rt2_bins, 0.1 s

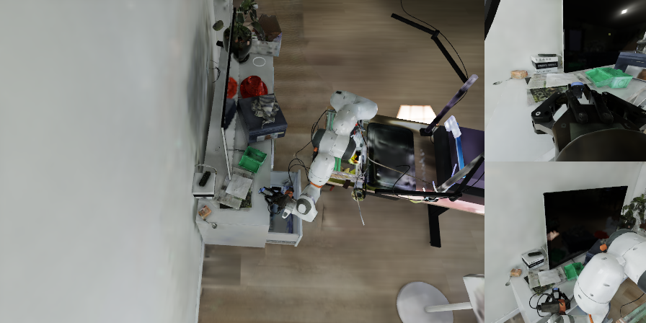R 385 442 567, 95 -31 -10, -31 -95 0, 34. Camera 308 1256 2320, 13 -49 -87, -97 -25 0

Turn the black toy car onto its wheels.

0 128 128 120 128 129 128 255
